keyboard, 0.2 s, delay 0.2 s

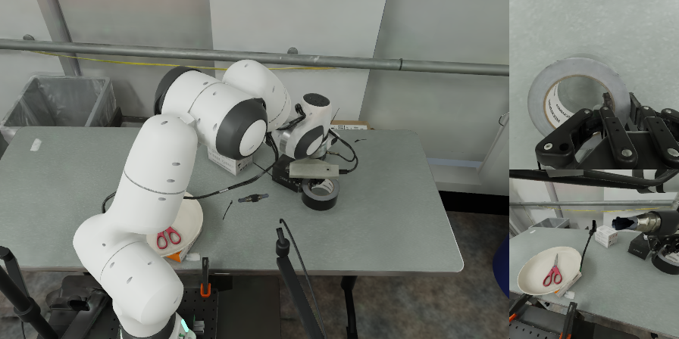R 158 1037 883, 0 100 -2, -100 0 6, 22. Camera 1116, 0 73 68, 100 0 0

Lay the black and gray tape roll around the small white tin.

> a13 r14 w42 x22
